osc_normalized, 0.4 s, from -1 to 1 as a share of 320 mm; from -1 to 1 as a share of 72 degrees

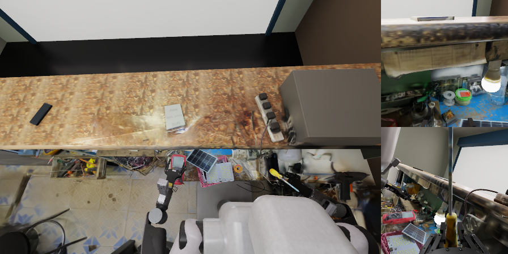R 190 -149 299, 46 87 19, 81 -50 32, 19. L 259 325 188, 93 -24 -27, -24 -97 1, 70. Camera 133 197 1074, 35 6 -94, 2 -100 -6

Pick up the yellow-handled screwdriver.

[0.054, 0.099, 0.049, 0.177, 0.058, 0.058, 1.00, 0.000, 0.000, 0.000, 0.000, 0.000, 0.000, -1.00]
